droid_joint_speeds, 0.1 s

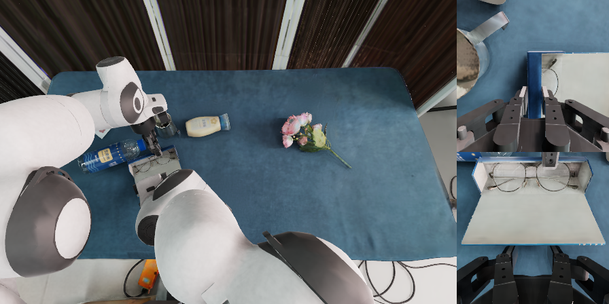R joints 60 32 -19 -121 -88 178 66, 426 188 29, 47 19 -86, 38 -92 1, 40. L joints 2 34 -2 -104 -8 120 28, 569 220 49, -30 -15 -94, -87 -36 34, 18. Camera 205 -24 867, 40 0 -92, 0 -100 0

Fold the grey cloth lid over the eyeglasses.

[0.00, 0.01, -0.01, 0.01, -0.01, 0.00, 0.01, 0.53, -0.16, -0.33, 0.07, -0.65, 0.23, 0.95, -0.23, 1.00]
